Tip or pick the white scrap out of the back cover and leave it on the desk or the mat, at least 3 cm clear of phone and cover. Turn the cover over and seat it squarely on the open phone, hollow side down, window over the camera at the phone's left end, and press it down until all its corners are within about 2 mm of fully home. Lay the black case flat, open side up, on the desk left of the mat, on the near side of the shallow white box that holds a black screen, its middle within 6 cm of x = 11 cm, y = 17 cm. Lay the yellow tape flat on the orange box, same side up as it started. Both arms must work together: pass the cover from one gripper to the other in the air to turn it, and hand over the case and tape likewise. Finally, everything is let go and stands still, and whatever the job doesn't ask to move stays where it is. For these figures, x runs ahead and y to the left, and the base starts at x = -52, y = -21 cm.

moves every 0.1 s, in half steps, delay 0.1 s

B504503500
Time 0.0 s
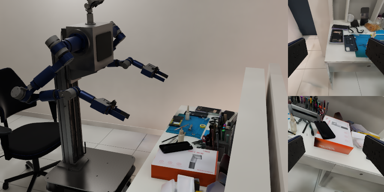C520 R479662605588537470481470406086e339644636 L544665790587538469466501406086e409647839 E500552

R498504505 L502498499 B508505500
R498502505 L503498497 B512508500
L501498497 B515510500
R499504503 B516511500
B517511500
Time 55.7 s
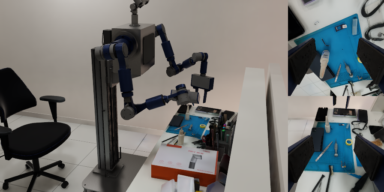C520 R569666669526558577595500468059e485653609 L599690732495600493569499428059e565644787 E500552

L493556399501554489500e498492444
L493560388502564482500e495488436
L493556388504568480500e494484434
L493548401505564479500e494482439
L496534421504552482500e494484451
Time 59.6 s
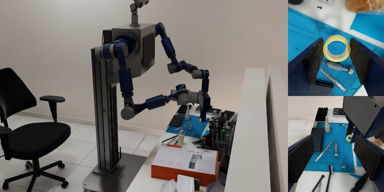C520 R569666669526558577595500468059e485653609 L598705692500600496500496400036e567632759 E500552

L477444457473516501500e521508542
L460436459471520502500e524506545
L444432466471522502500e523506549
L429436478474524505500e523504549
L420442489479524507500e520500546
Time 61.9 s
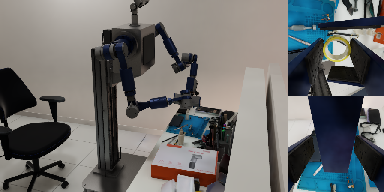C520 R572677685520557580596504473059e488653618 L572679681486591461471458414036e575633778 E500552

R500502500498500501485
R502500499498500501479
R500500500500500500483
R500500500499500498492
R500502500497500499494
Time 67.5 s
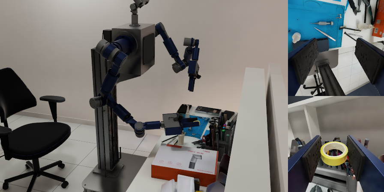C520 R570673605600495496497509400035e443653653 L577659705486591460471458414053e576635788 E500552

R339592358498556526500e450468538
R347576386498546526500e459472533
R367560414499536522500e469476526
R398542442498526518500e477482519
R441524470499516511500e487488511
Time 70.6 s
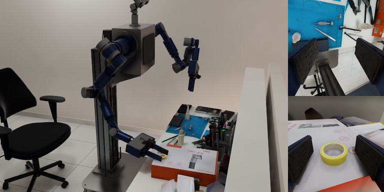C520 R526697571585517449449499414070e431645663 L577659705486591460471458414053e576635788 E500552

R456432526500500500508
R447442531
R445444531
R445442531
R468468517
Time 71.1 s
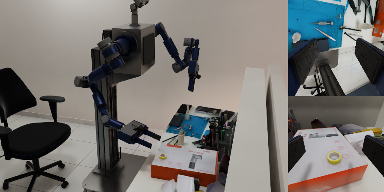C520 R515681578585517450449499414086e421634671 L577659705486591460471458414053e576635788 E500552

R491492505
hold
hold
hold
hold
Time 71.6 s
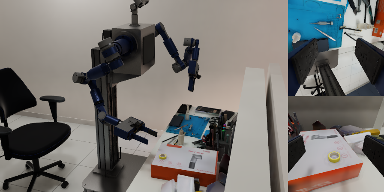C520 R512679580585517450449499414086e418630674 L577659705486591460471458414053e576635788 E500552

hold
hold
hold
hold
hold
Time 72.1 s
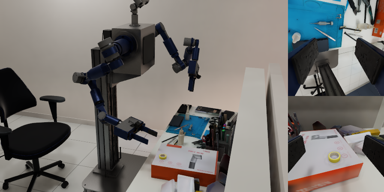C520 R512679580585517450449499414086e418630674 L577659705486591460471458414053e576635788 E500552

hold
hold
hold
hold
hold
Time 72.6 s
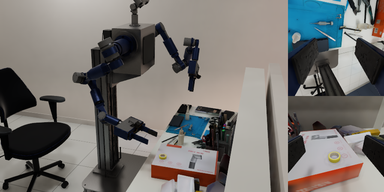C520 R512679580585517450449499414086e418630674 L577659705486591460471458414053e576635788 E500552

done
